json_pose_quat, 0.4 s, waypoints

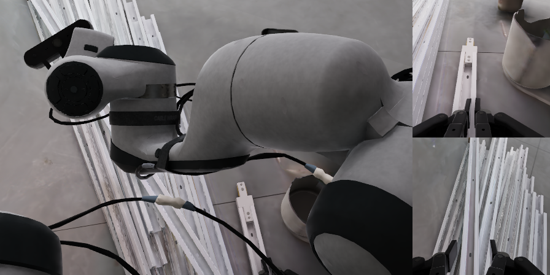R 515 224 142, 55 23 -80, 57 -80 16, 48. L 193 -144 22, 76 17 -63, 23 -97 2, 9. Camera 47 -35 883, 43 2 -90, 6 -100 0
{"right": {"position": [0.515, 0.224, 0.142], "rotation": [0.018, -0.896, -0.314, -0.314], "gripper": 0.048}, "left": {"position": [0.193, -0.144, 0.022], "rotation": [0.040, -0.895, -0.112, -0.430], "gripper": 0.009}}

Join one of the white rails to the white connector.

{"right": {"position": [0.520, 0.232, 0.116], "rotation": [0.031, -0.893, -0.310, -0.324]}, "left": {"position": [0.192, -0.144, 0.022], "gripper": 0.000}}
